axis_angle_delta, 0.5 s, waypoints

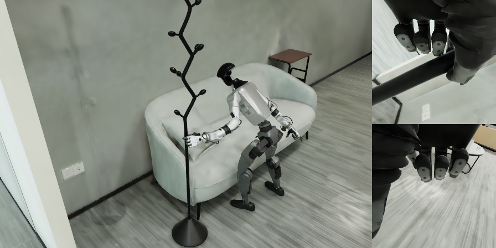R -364 -214 574, 17 -2 -99, 99 3 17, 91, tips -27 -51 133, -35 -166 122, -3 -86 83, 11 -90 81, 23 -97 75. L 156 518 845, 99 -14 -2, 14 99 -1, 14, tips 6 88 130, 6 117 135, 8 90 84, 21 93 81, 32 98 73. Camera -759 1975 1915, 46 -74 -49, -86 -51 -3

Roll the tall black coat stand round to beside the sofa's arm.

right position: 0.0 0.0 0.0
left position: 0.6 1.4 -0.3; rotation: -0.14 -0.55 -0.82 1.7; gripper: 0.0; thumb: 0.0 0.0 0.0; index: 0.0 -0.1 0.0; middle: 0.0 0.0 0.0
